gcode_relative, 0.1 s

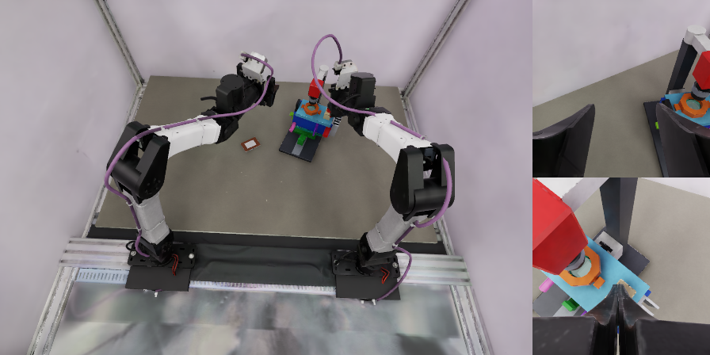R 483 -200 182, 84 27 -48, 31 -95 1, 0. L 486 15 263, 88 -48 -1, -48 -88 0, 64. Camera -192 -1 869, 49 1 -87, 4 -100 2

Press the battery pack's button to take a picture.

T1 G91 G1 X0.4 Y0.1 Z-0.2
T2 G91 G1 X0.0 Y0.0 Z0.0 A0.0 B0.0 C0.0 S63.8
